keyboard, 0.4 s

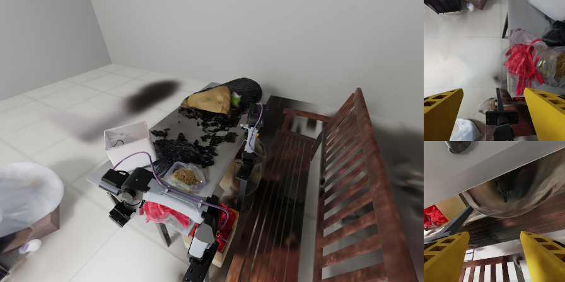R 304 875 1078, -1 100 -3, 73 3 68, 76. L -309 641 369, -38 90 22, 48 -1 88, 93. Camera 950, 0 64 77, 100 0 0

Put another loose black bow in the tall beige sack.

R> s1
